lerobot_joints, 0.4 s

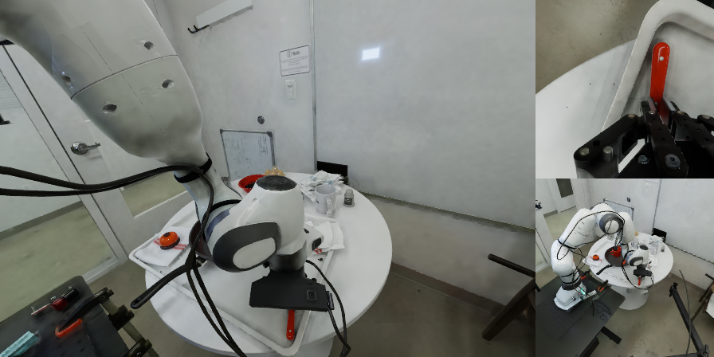R joints -35 41 2 -124 -5 165 -54, 451 -282 21, -1 0 -100, -44 90 0, 12. Camera 208 -462 517, 70 56 -44, 56 -81 -14
{"j1.pos": -34.9, "j2.pos": 41.2, "j3.pos": 2.2, "j4.pos": -124.0, "j5.pos": -5.3, "j6.pos": 165.1, "j7.pos": -54.1, "grip.pos": 14}

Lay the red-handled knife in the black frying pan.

{"j1.pos": -35.7, "j2.pos": 31.9, "j3.pos": 3.1, "j4.pos": -128.5, "j5.pos": -4.2, "j6.pos": 160.1, "j7.pos": -54.1, "grip.pos": 0}
